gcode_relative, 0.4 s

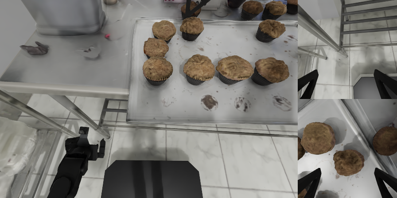R 647 -112 105, 17 23 -96, 81 -58 0, 95. L 350 278 -300, 67 10 -73, -3 -99 -16, 99. Base. Camera 220 24 298, 50 0 -87, 1 -100 0

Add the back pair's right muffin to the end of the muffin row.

T1 G91 G1 X0.8 Y-0.7 Z-35.7 A-0.3 B0.5 C-0.1 S95.4
